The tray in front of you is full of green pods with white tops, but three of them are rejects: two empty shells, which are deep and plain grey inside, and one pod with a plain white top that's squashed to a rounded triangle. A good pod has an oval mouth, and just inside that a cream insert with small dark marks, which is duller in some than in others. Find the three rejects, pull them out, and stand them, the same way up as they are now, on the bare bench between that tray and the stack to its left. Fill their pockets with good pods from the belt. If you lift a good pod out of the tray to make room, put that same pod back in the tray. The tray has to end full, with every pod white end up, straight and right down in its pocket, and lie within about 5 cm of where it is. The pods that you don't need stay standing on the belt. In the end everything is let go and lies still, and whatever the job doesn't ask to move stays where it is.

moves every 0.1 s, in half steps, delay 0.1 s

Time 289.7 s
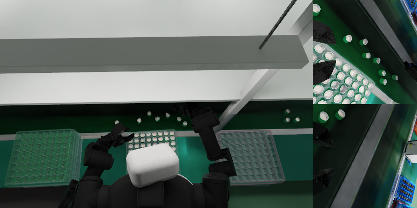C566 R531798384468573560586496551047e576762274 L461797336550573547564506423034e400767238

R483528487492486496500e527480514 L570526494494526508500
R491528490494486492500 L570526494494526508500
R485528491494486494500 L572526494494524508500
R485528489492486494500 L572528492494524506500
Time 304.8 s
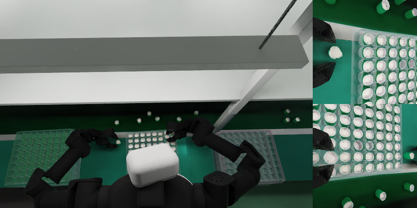C566 R514818332450586498496500600030e603740275 L434828327550587503506500400042e372741250

R498514498 L500490502
R500512500 L500486500
R500514498 L498484500
R500508500 L498490500
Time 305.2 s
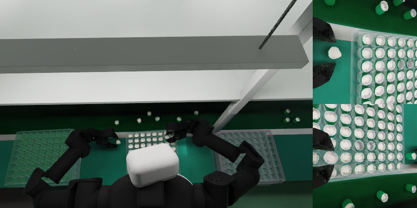C566 R514820332450586498496500600030e603741274 L434827327550587503506500400043e371741250

R498508500 L498490500
R498510502 L498488500
R498512500 L498484500
R500508498 L498490498
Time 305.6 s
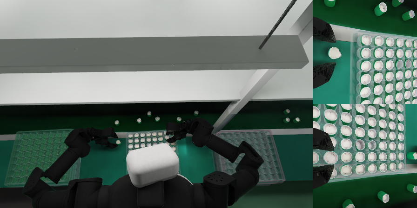C566 R514822332450586498496500600030e602742274 L434825327550587503506500400043e371740250

R498508500 L500490498
R498510500 L500488498
R498514500 L498484500
R500508500 L498488500
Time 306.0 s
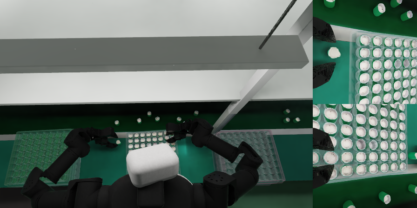C566 R514824332450586498496500600030e602742274 L434823327550587503506500400043e370739250

R500508500 L498490500
R498510500 L500488500
R498514500 L498484500
R498508498 L498488500
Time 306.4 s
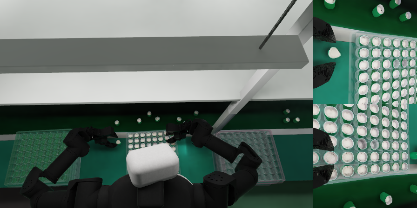C566 R514826332450586498496500600030e601743274 L434821327550587503506500400043e370738250

R500508500 L498490500
R500510500 L498488498
R500514500 L498484498
R498508498 L498490500
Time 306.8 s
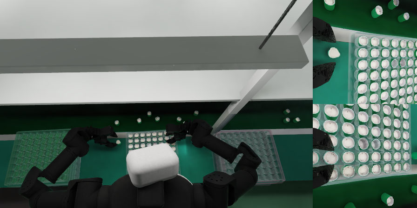C566 R514827332450586498496500600030e601743274 L434819327550587503506500400043e369737250

R498504498 L500496500
R498504498
R498504498
R500504498
R500504498
R500504498
R500504498
R500504498
R500504498500498500514 L526500497
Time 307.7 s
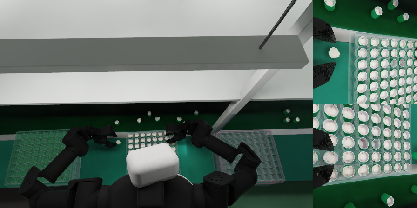C566 R514828332450586498496499600030e601744274 L434818327550587503506500400043e369737251

R500504498500498500505 L550502495
R500498498 L574502492500502498491
R500492500 L580502491500502498491
R500488500 L574500490500502498493
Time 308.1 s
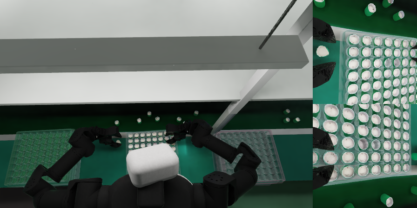C566 R514827332450586498495499600032e601744274 L443819327549587503506500400039e372741252

R498476508500504500500 L574502490
R497468516500508500500 L576502492
R495464520500506500500 L576502490
R484474541500510500513 L574502490
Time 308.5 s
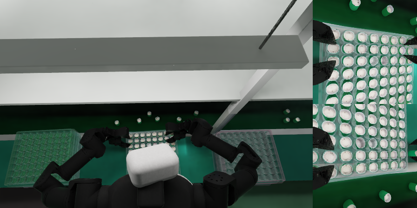C566 R513823333450587499498500600033e600743275 L457819325549587503506500400034e378748256

R473484562500516500513 L574502492
R470488568502516502510 L574500492
R474492568502516502500 L572502490
R474498570500516500500 L570504490
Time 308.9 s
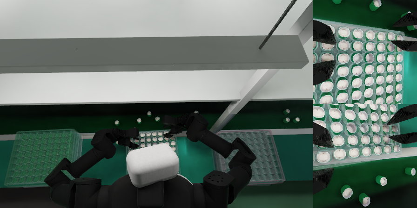C566 R509821344450587504507500600045e595745280 L470820324549587503506499400034e386754260

R470498574500518500500 L572502492
R481498551500512502500 L548500495
R483502547500510502500 L544506496e532520506
R485508551500512500500 L542510498e536522506
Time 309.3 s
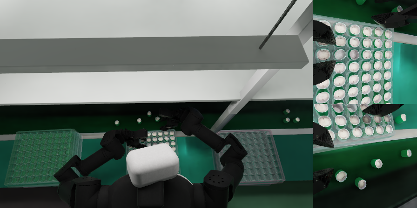C566 R504821355450586509517500598045e587748286 L481820323550587503506500400034e393759264

R479506549500512500500 L549510489
R486506543500510500500 L538508494
R490504531500508500500 L526506497
R493508522502506500500 L518510499
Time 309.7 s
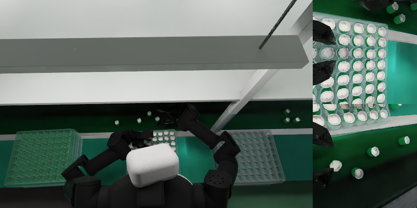C566 R501823363451586512524500597045e580749290 L489821322550587502505499400034e399762266

R495512516 L512514499
R497514512500504500500 L512514499
R496512508 L510510499
R494510508 L510510499
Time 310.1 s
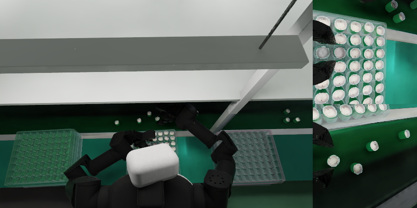C566 R500825366452586514527500596045e577749291 L492823322550587502506499400034e401763266

R496510508500502500500 L508510500
R496510508 L508510500
R496510508500502500500 L508508500
R498506506 L506506500
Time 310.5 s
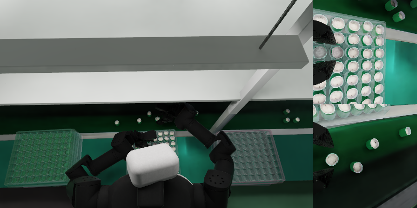C566 R500827368452586514528500596045e575750292 L493825322550587502506499400034e402764266

L504504500
hold
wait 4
R498504502 L500506498
R498508502 L500510498
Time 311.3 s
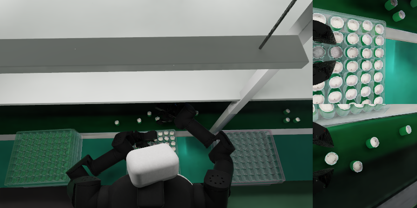C566 R499828368452586514529500596045e575750292 L494825322550587502506500400034e403764266

R498508502 L500508498
R500510502 L504506500
R500512500 L508508500
R500510500 L506506500
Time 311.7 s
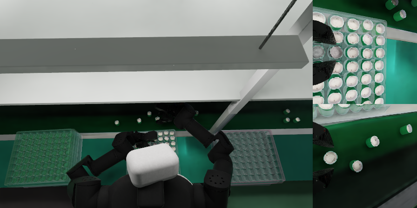C566 R499829369452586515529500596045e574750292 L494827322550587502506500400034e404764266

R500512498 L506506500
R500514496 L508506500
R500512496 L508506498
R500508496 L504504498
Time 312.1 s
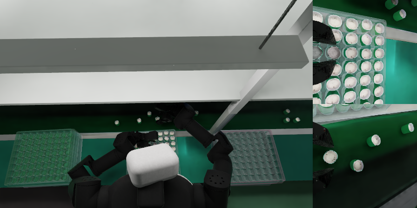C566 R499831369452586515529500596045e573751292 L495828322550587503506500400033e405765266

R500500500 L500500500
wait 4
R500504498
R502506496
R502504496
hold
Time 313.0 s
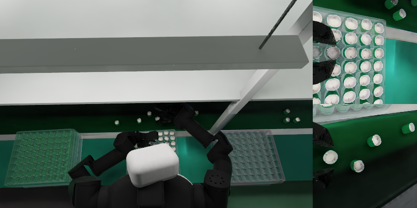C566 R499832369452586514529500596045e573751292 L495828322550587502506500400033e405765266

hold
hold
R502502500500500500473 L500500500500500500488
R502502500500500500473 L500500500500500500487
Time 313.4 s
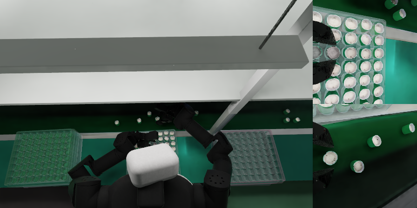C566 R499832369452586514529500596043e573751292 L495828322550587502506500400032e405765266

R502502500500500500479 L500500500500500500490
R502502500500500500489 L500500500500500500491
R502502500500500500489 L500500500500500500491
R502502500500500500489 L500500500500500500491
R502484500 L500484500
R502466500 L500466500
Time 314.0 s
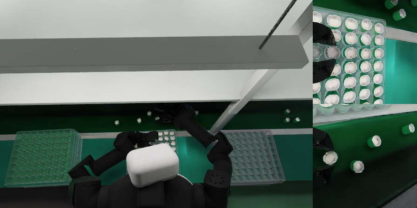C566 R499832369452586514528500596030e573751292 L495828322550587502506499400030e405765267

R496444502 L500446502
R492430504 L500436502
R494434500 L486444501
R494442494502496502490 L470458498
